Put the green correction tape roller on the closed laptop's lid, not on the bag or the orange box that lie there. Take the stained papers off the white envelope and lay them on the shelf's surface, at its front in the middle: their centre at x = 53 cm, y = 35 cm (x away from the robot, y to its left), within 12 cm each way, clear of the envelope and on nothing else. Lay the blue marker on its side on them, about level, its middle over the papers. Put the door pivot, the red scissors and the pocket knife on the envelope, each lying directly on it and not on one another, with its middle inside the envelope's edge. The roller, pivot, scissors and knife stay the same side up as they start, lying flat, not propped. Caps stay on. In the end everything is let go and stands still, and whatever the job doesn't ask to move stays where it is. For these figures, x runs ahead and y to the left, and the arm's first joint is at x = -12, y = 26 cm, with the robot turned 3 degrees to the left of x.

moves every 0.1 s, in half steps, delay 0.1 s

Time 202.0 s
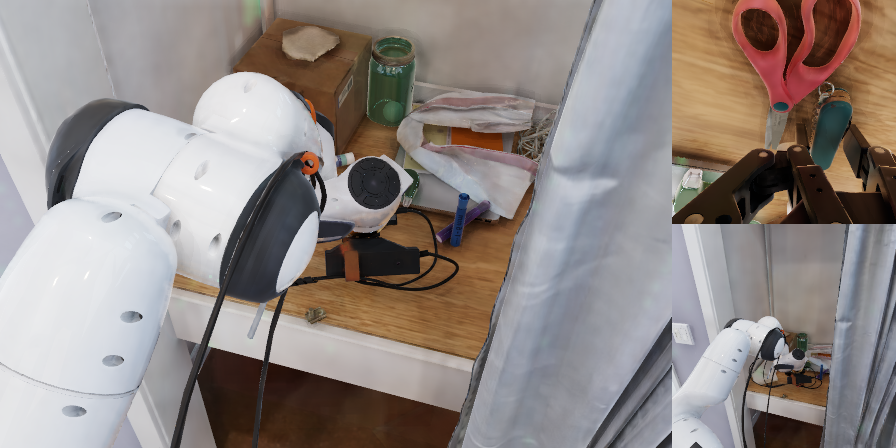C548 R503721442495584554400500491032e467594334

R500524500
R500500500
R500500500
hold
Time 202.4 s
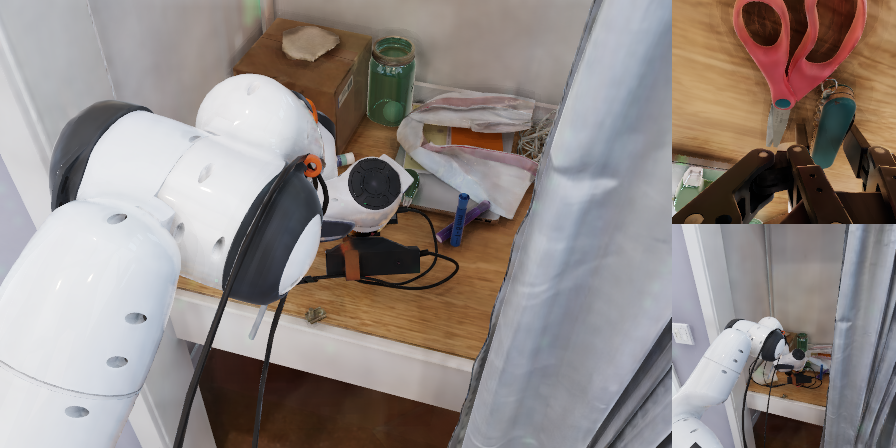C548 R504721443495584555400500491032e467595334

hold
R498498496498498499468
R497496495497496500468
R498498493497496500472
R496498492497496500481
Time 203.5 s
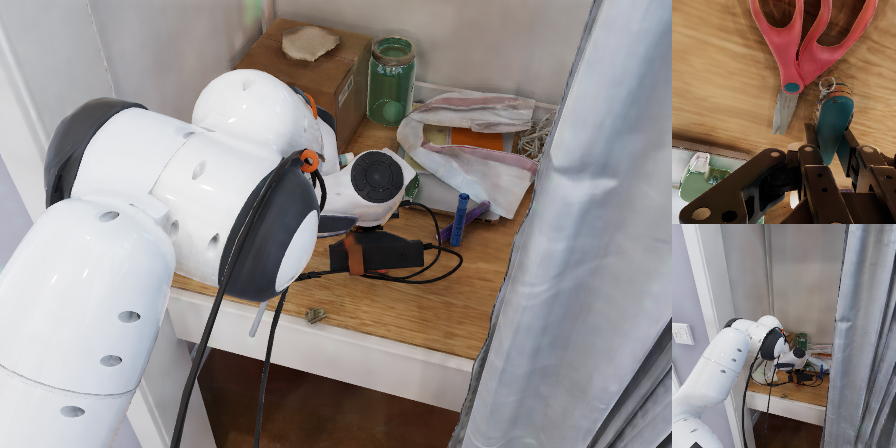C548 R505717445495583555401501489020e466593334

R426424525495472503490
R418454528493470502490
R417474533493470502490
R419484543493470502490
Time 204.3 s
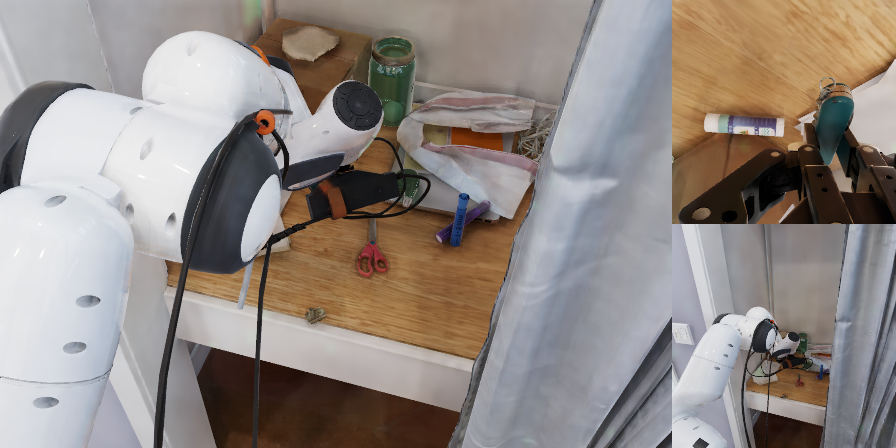C548 R483704458478584550409501458020e459589335

R427518567496470502490
R429520569497470500490
R431528570497470500490
R432534568497470500490
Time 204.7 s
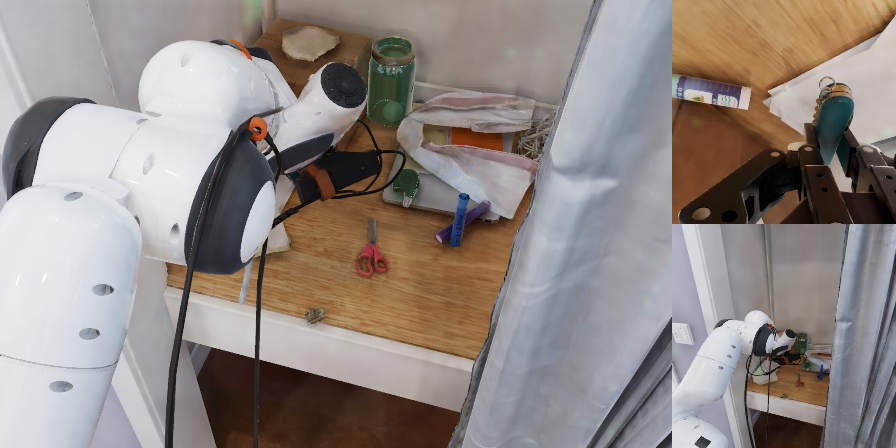C548 R471705467470584545417501444020e457596340

R437536565497472500490
R454530553499478502490
R468534543499484502490
R478536534499486502490
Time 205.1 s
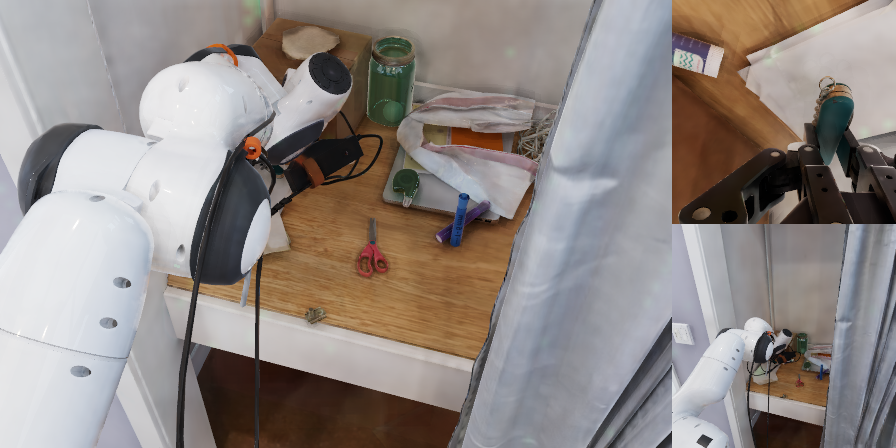C548 R462710474464584540426500433020e455607344

R481536526497488500490
R484534523497488500490
R484528520499490502490
R485522519500490500490
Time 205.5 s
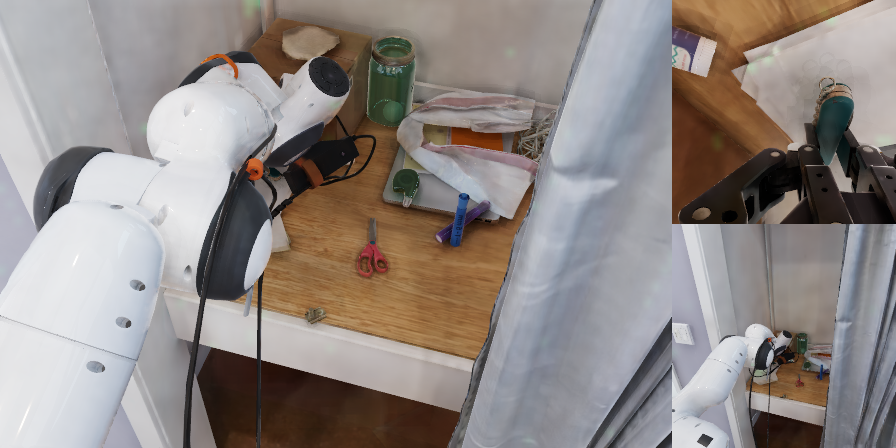C548 R459715477462584538429500429020e455615347

R486518517500492500490
R486516514500492500490
R486516511498492499490
R487514510498492499490
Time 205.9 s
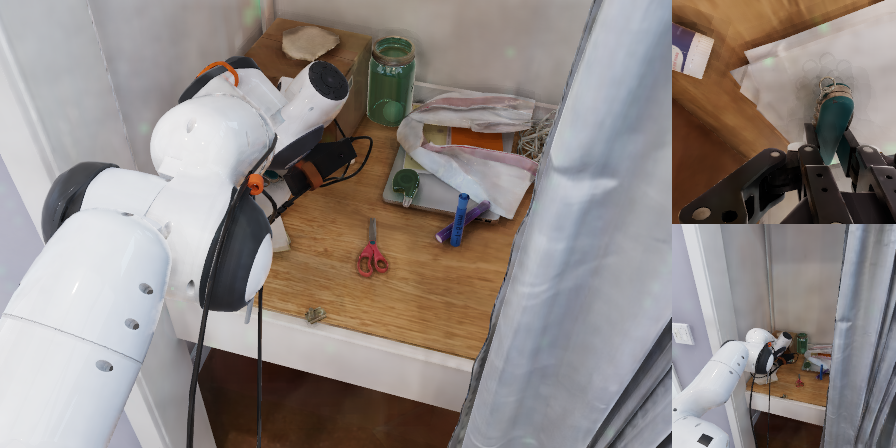C548 R458718479460584537431500427020e454621348

R488510508497494500490
R491506505
R495502503
R494502501
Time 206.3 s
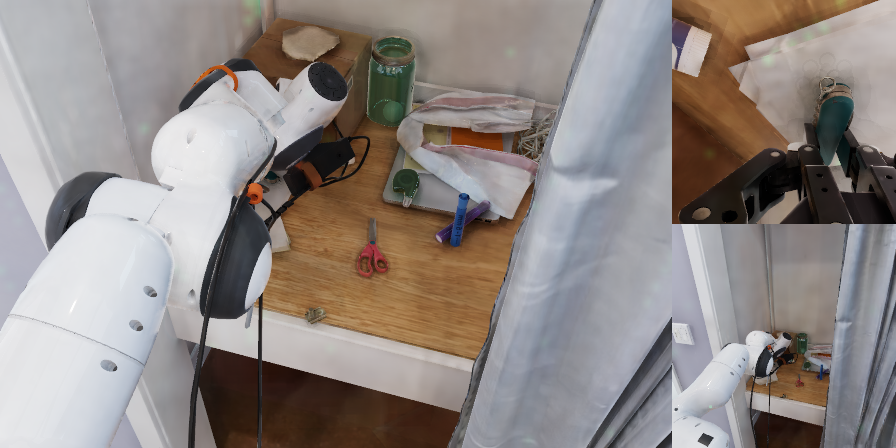C548 R457719480460584537433500426020e454624348

R494502501
R493502499
R494502501
R496502499
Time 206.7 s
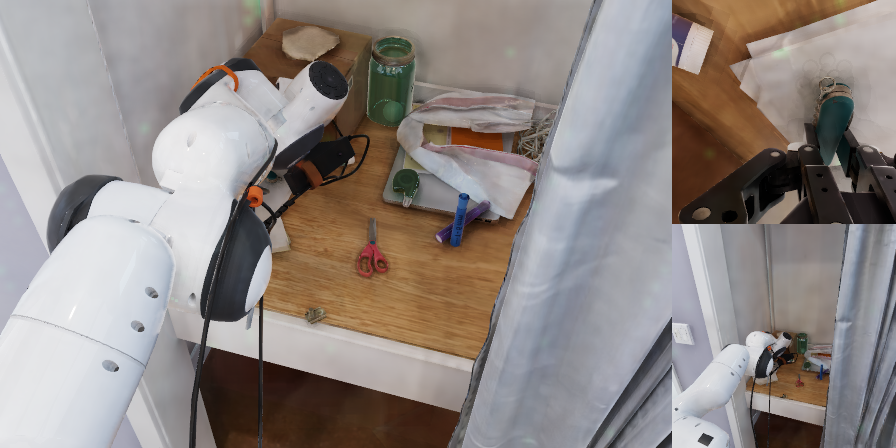C548 R457719480459584536434500425020e454625348

hold
hold
hold
hold
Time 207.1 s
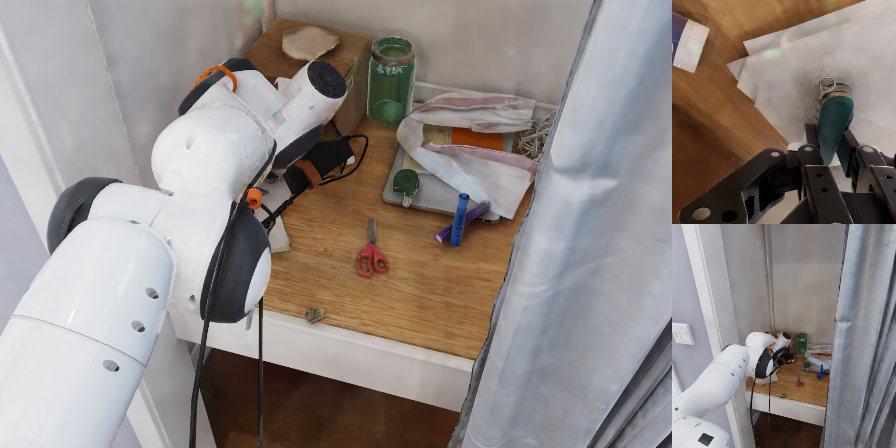C548 R456719480459584535434499425020e453626348

hold
R500498500500500500515
R500498500500500500515
R501498498500500500515
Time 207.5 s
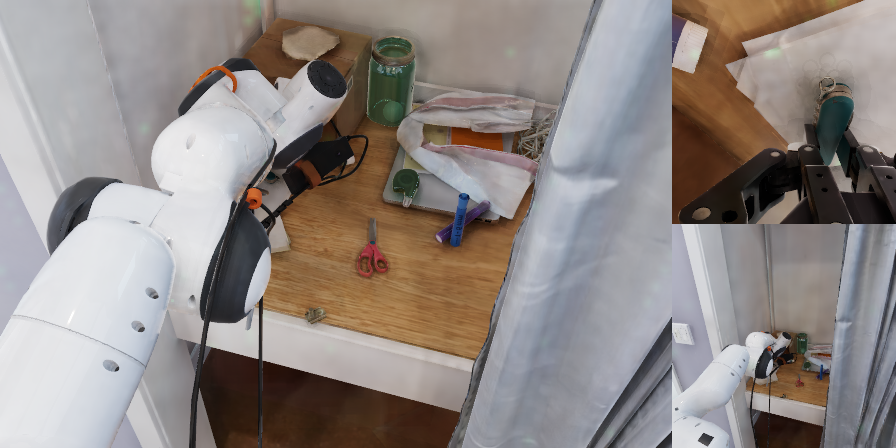C548 R456719480459584535433499425024e453626348

R501498498500498500508
R501460498
R501420498
R510414472500502500500
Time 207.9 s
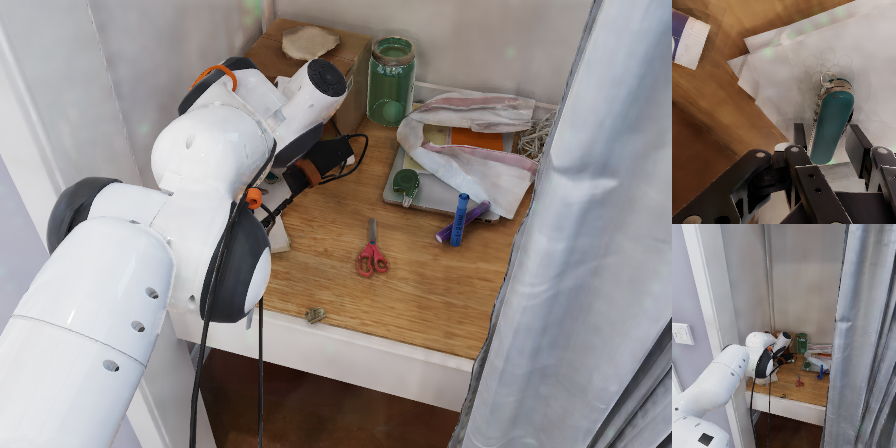C548 R456718481459584536434499425035e453624348

R519420438498506499500
R526440405496508499500
R521464411497506500500
R516476397497506500495
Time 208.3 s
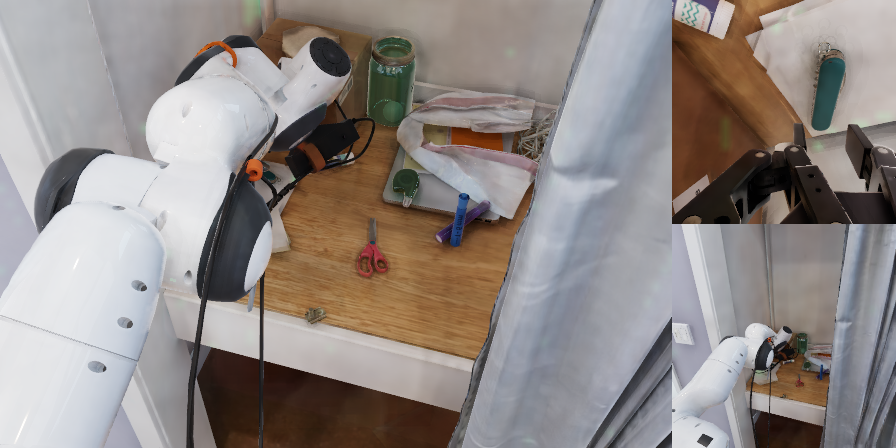C548 R460708478461585537432500427035e455613346

R516484392500506500495
R519486381500506500500
R513486398
R516482392501504498500
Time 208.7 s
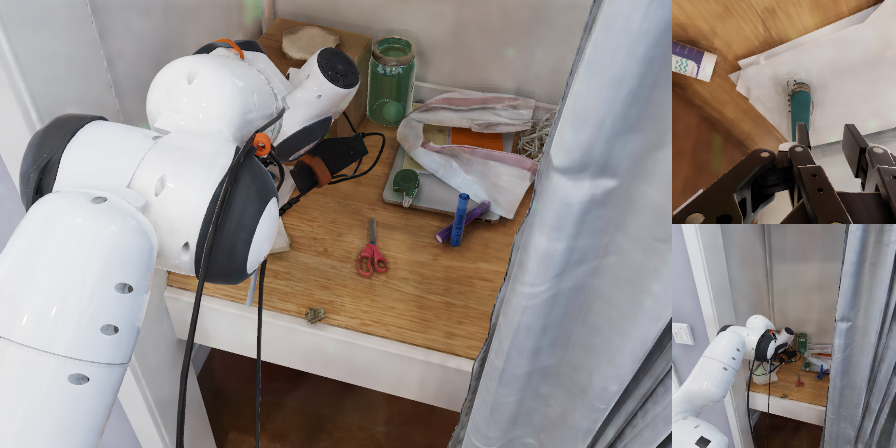C548 R464707466462585536429498430030e458600341

R517482390503506497500
R520482383503508497500
R515484399503506497500
R518484396503506497500
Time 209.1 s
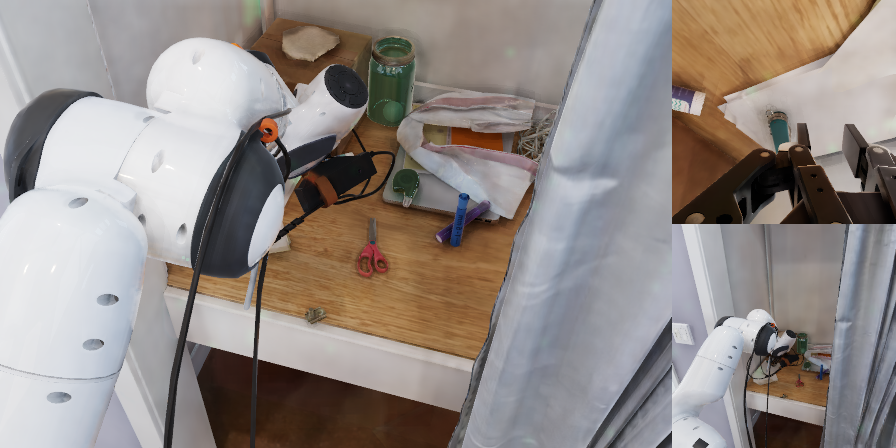C548 R467707456463585537426498432030e460591336

R519484391503506497500
R523486382503508497500
R519486400503506497500
R519486397502506494500
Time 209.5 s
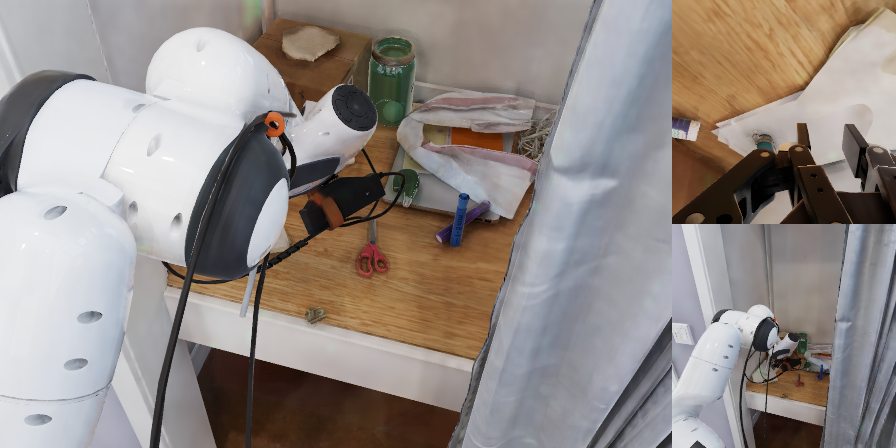C548 R471707445464585538424497435030e461584330

R522486394502506494500
R524488385502508494500
R517488403502506494500
R521488398502506494500
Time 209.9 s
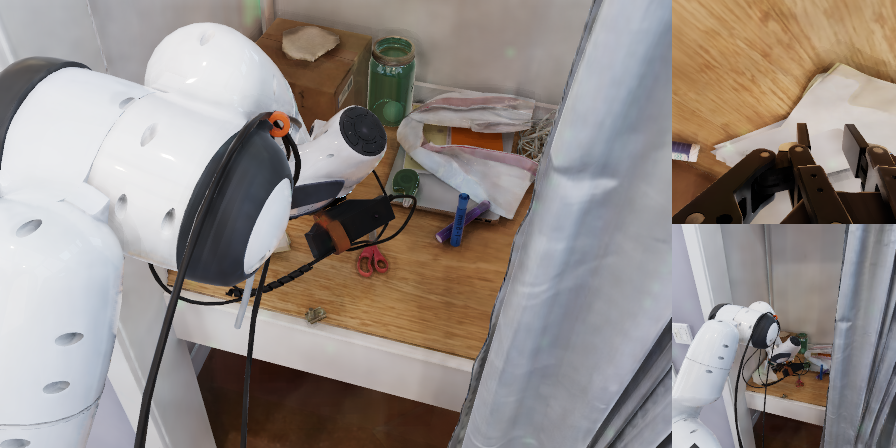C548 R475707434466586539422497438030e463578325

R522490397502506494500
R525490386502508494500
R520490403502506494500
R522490400502506494500
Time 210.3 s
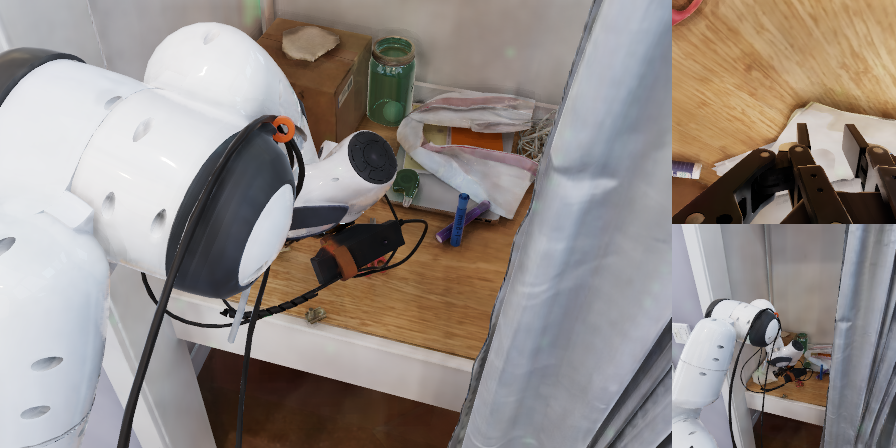C548 R478707422467586540419497441030e464574320

R522492397501506493500
R524494391502508491500
R520494405502506491500
R518496411501506493500
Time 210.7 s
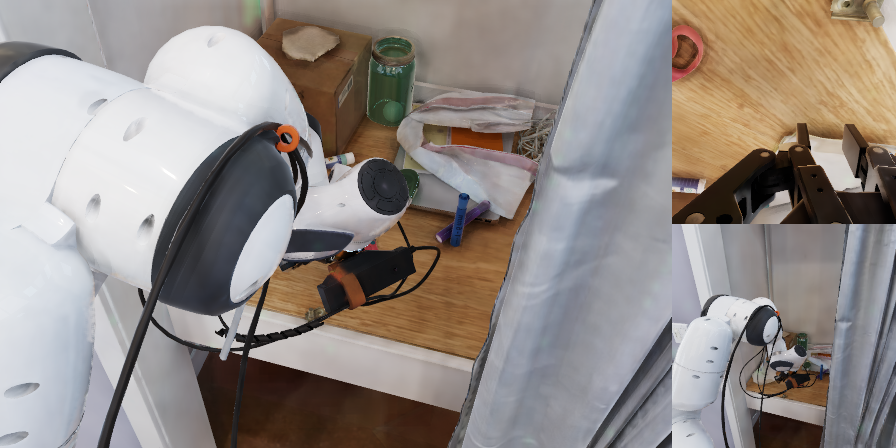C548 R482708412469586541417496444030e464570315

R515496422501504493500
R512498428501504493500
R510498436502504491500
R508498442502504491500
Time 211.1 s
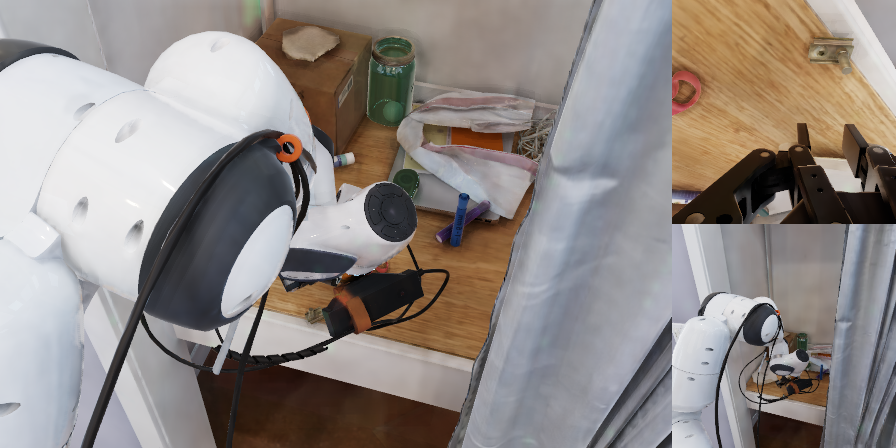C548 R485709403470586541416496446030e465568311

R508496449502502491500
R506494451501502493500
R507494454501502493500
R508494455501502493500
